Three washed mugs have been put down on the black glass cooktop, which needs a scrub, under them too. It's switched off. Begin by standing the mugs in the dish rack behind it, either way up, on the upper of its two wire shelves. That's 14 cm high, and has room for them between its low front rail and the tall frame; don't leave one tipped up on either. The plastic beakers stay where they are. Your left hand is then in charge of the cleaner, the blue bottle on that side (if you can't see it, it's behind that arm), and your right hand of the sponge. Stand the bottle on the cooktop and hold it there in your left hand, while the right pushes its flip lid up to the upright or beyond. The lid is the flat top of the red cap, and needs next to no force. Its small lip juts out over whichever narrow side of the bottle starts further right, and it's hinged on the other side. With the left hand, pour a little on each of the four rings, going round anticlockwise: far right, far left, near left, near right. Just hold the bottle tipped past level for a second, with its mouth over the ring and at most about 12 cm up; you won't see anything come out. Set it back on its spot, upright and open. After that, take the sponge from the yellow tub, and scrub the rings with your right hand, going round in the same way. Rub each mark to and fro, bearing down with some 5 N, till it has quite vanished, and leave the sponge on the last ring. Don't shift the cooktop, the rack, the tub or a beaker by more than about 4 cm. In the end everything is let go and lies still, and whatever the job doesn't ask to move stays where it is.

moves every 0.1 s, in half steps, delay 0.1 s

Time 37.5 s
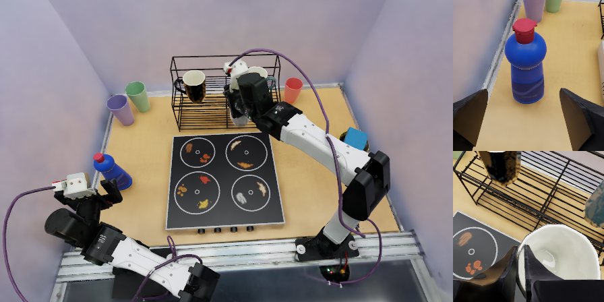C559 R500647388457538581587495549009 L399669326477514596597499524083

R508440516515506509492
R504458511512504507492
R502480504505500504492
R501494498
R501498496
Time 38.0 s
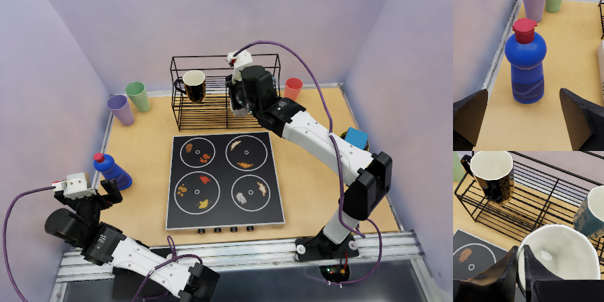C559 R501640391458531585589496545009 L399669326477514596597499524083

R499498494
R499498494
R499498494
R499498494
R499500494
R499498494
R501500496
hold
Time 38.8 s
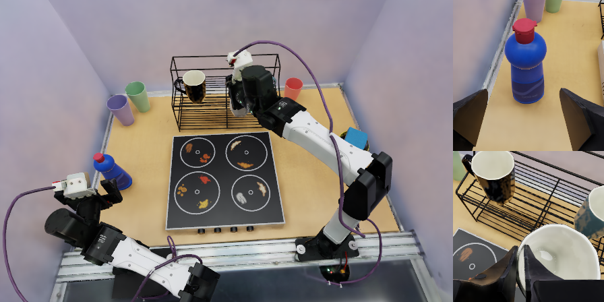C559 R500640391457531585589497546009 L399669326477514596597499524083

hold
R501496498
R501496498
R490496523
R479496544504502501492
R457500585
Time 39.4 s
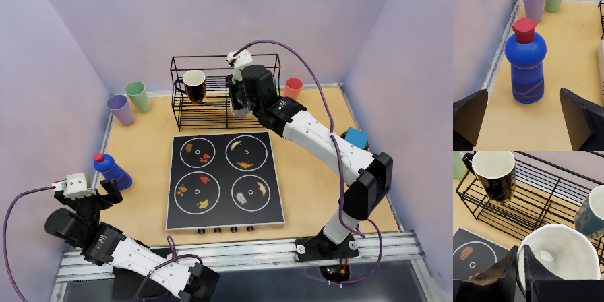C559 R500636391457530585589497546009 L399668326477514596597499524083

R437528621
R429560635495500494492
R434582628490498490492
R444594601489498489492
R452590584489498489492
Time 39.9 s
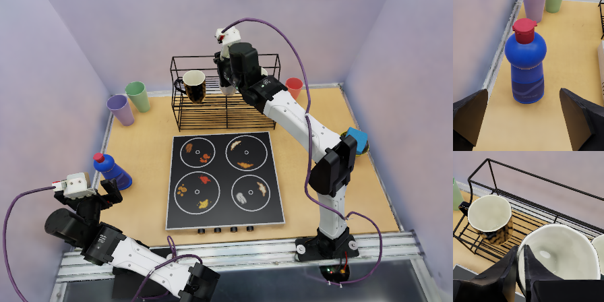C559 R490635414458525587590498544009 L399668326477514596597499524083

R462592562487498490492
R469598550486498489492
R480606535483498487492
R484608528481498488492
R490592520484498488492
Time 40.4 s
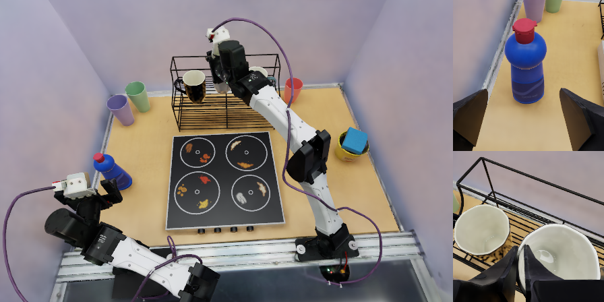C559 R485644422458529586589497545009 L399668326477514596597499524083

R491574515487498490492
R491556511492500494492
R491546511494500495492
R491548511494500495492
R491546511494500495492
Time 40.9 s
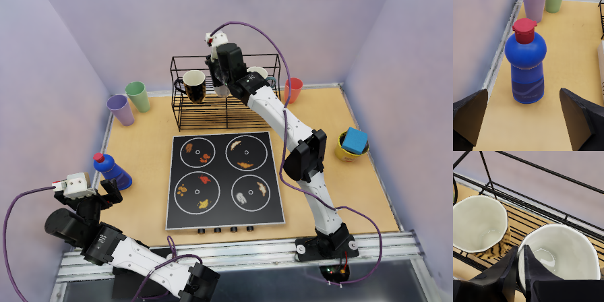C559 R485647422458533585589497546009 L399668326477514596597499524083

R493546509494500495492
R494538508
R498520503
R500506500
R501496498
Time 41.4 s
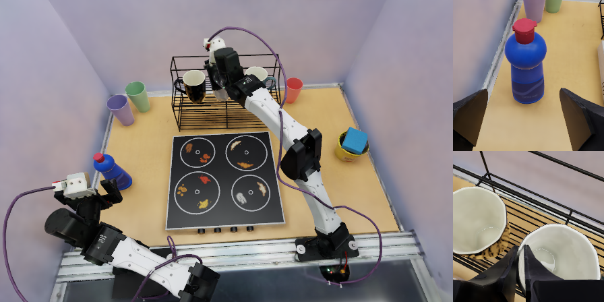C559 R484654424458536583589496546009 L399668326477514596597499524083

R501496498
R501494498
R501496498
R501496498
R501496498
R501496498
R501496498
R501496498
R501504498
R502512497
R502522497
R504518495
R505514494
R504514495
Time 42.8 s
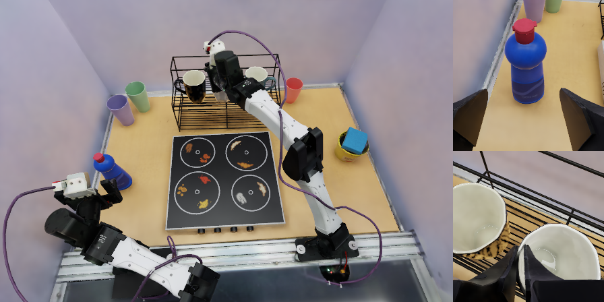C559 R484656424458534584589496546009 L399668326477514596597499524083

R504514495497500500516
R504514495496500499516
R505514494496500499515
R506514492494500498500
R506516492494500498500
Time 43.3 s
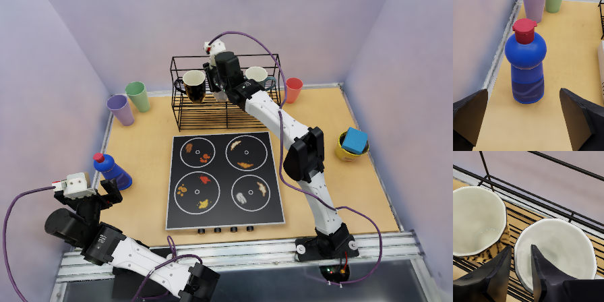C559 R483656424458533584589496546023 L399668326477514596597499524083

R505516494494500498500
R504514495
R504484495500502503500
R505458494505502509500
R515432471510502513500
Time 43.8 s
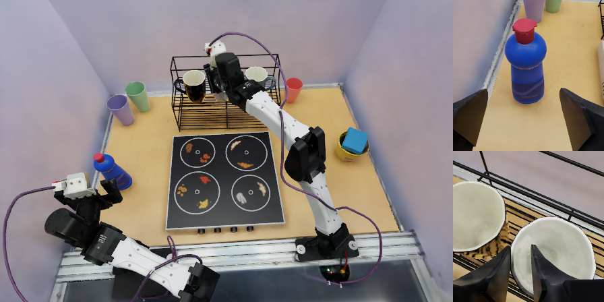C559 R484656423458534584589496546024 L399668326477514596597499524083

R524408450512502517500
R537416423511502516500
R541422405512502514500
R552458394510502513500
R552484391509500512500
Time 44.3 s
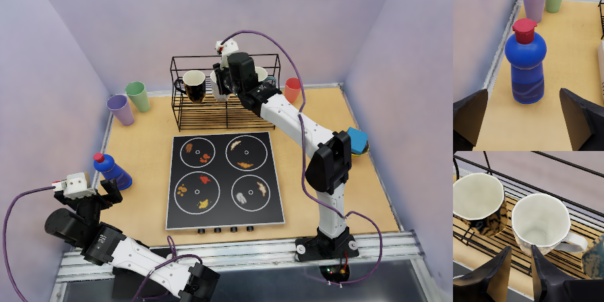C559 R495645408458530585589498545024 L399668326477514596597499524083

R559506394510492510496
R570514403510488510500
R585518404511480511492
R595516404513474513495
R605516404516472512491
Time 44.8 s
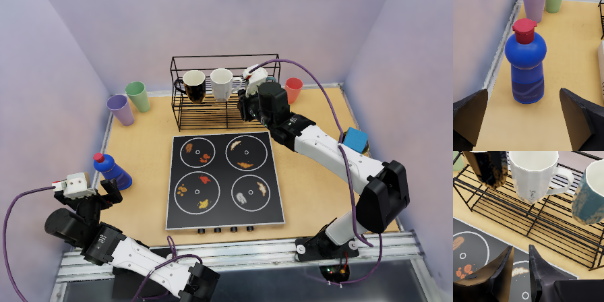C559 R514651384452528583587500550016 L399668326477514596597499524083

R602518402517468511494
R595524397517462508494
R592530394514460505500
R579534402510460503500
R565536406507460501500
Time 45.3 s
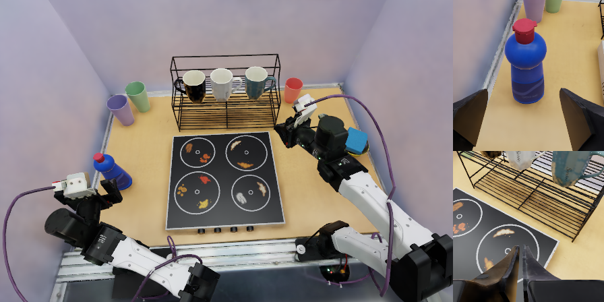C559 R542655364442515580581501559006 L399668326477514596597499524083

R539538424501462498494
R522544439494464498494
R498540460491468498500
R487536477488476499500
R481530488488482499500
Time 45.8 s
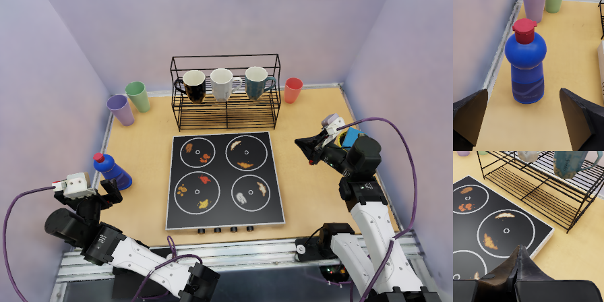C559 R550657354432510573573497568000 L399668326477514596597499524083

R487524497488488499500
R490524500488492499500
R493524502488494499500
R495518504490496500500
R496514505493498499500
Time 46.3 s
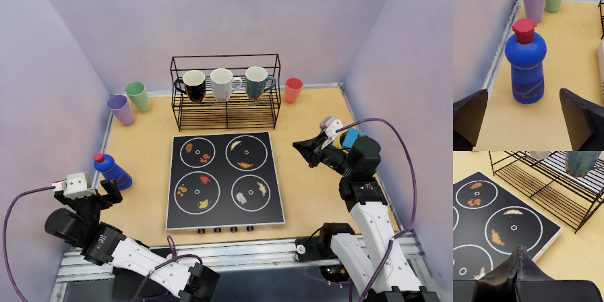C559 R549658352429513569570498572000 L399668326477514596597499524083

R498506503
hold
R500494500
R498492499
R498492499
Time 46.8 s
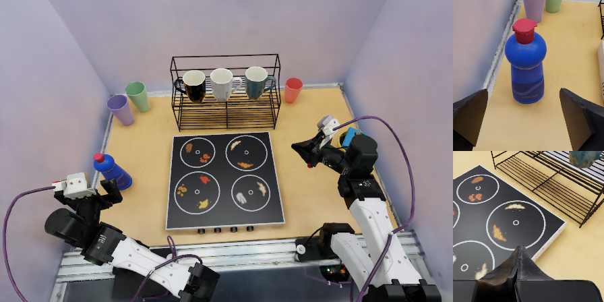C559 R549661353429515568569501572000 L399668326477514596597499524083

R500492500
R500492500
R502492501
R502492501
R502494501
R502494501
R502494501
R500494503 L504500501500494500500
R500496503 L509500502500490500500
R500496503 L513500503500484500500
R500496503 L509504502498476496500
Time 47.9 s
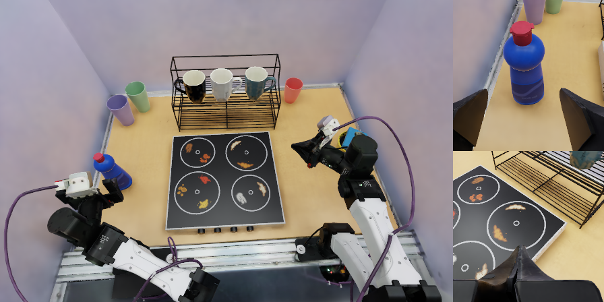C559 R549660353429515568569501572000 L401667327476512596597503524083

R500496503 L503510500498468493500
R500496503 L495512496497464490500
R500496503 L485510491499462492500
R502496501 L474510488499460492500
L470508487499462494500
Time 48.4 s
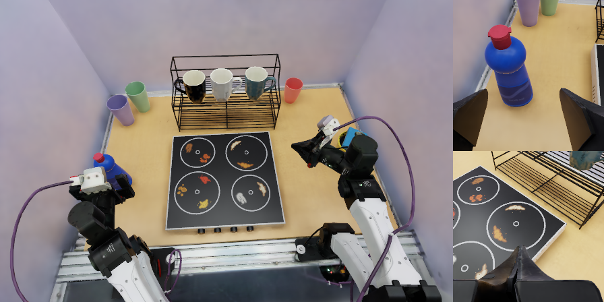C559 R549660353429514569569500572000 L407668329470513595595501530083

L474506488501466496500
L468520503502474497500
L461536518502478497500
L451564540502482497500
L449582562502488497500
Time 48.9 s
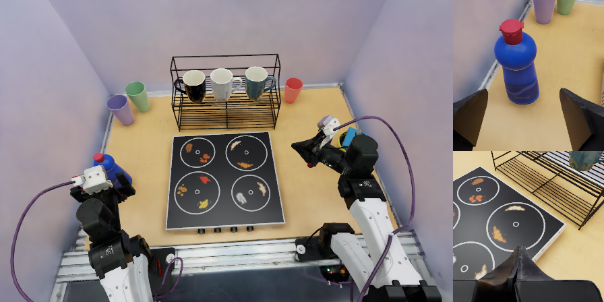C559 R549660353429514569569500572000 L404672330461515591592501539083

L452568572506492499500
L452538574513492503500
L458496571522494507500
L460474565527494511500
L468464551527494511500
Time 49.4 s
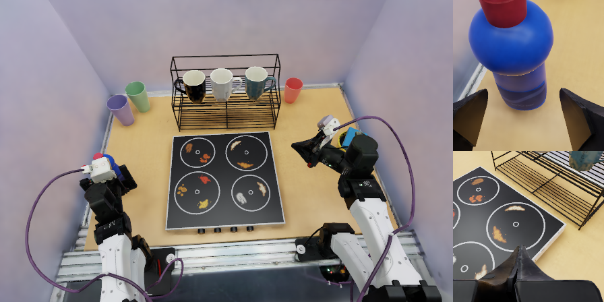C559 R549660353429514569569500572000 L397689343460526588591501541083

L475464539525494510500
L483464525524496508500
L487468513521496506500
L492474504516496505500
L496480502513496503500
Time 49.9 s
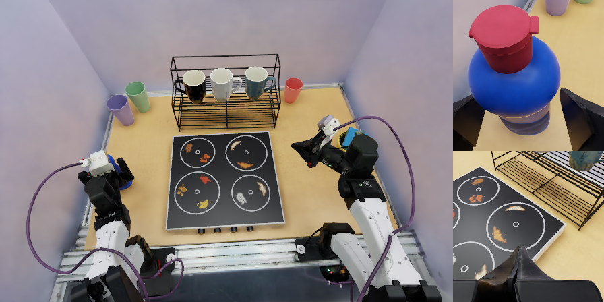C559 R549660353429514569569500572000 L394686348459518589591501542083

L497488498509496502500
L497492498507498501500
L497496498506498499500
hold
L501504496
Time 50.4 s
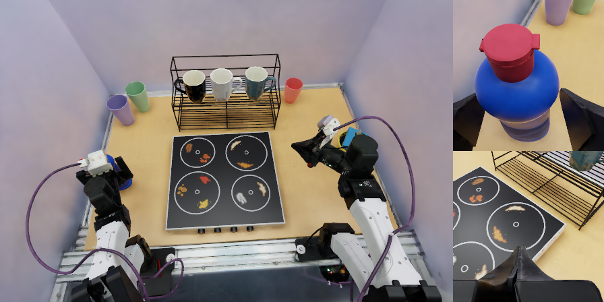C559 R549660353428514568569500572000 L394684348458515590591500542083

L500504497
hold
L498504499
L498504499
L498504499
L498504499
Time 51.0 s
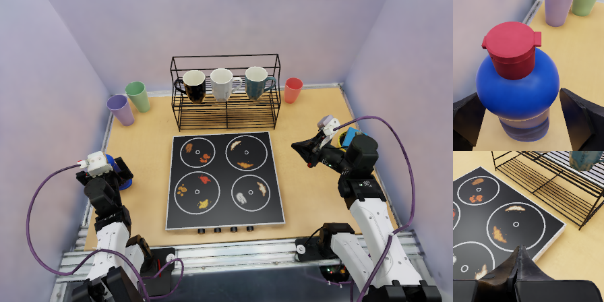C559 R549660353428514568569500572000 L394684348458514590590499543083

L500504500
L500504500
L500504500
L500504500
L500504500498500499460
L501504498500500500460
L501504498500500500460
L500502500500500500460
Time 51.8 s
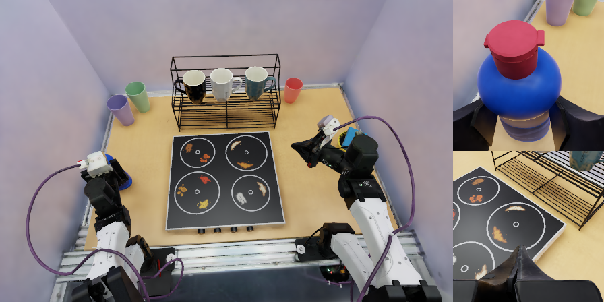C559 R549660353428514568569500572000 L394685348457514589590499543053

L500502500500500500460
L500502500500500500460
L501502498500500500460
L500486500
L500468500
L503430500
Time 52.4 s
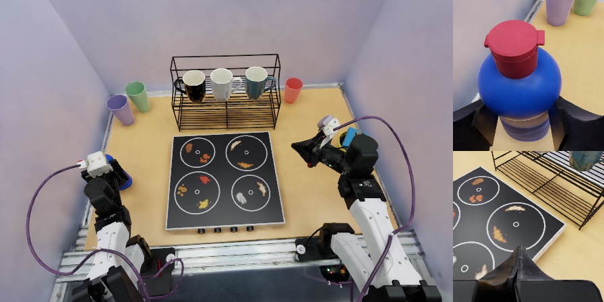C559 R549660353428514568569500572000 L394685348457515589590499543052

L506392502
L518366506
L527352508509500505490
L535378507509500505490
L530406500506498502490
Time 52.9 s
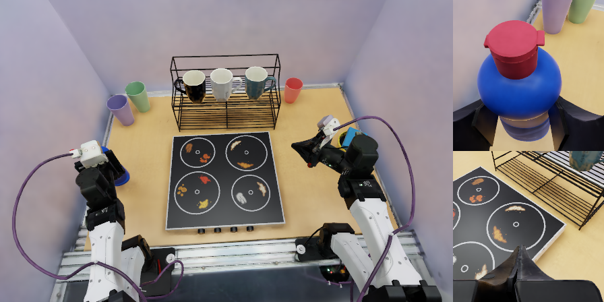C559 R549660353428514568569500572000 L398669349459517590591500541052

L515434497506494502490
L504444495509494502490
L497442498513494503490
L497434500518496503490
L498428503519498505490
